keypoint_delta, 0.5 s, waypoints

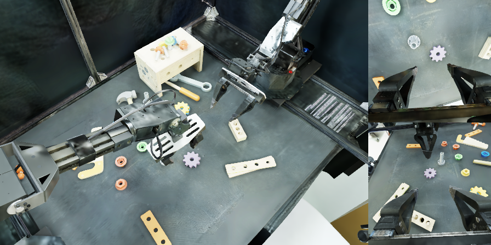R 112 649 463, -61 47 -64, -70 6 71, 63. L -6 675 342, 10 98 14, 81 -16 56, 62. Camera 765, 0 84 55, 100 0 0

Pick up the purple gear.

R508501498503489493496480485 L550507533446517494483490453
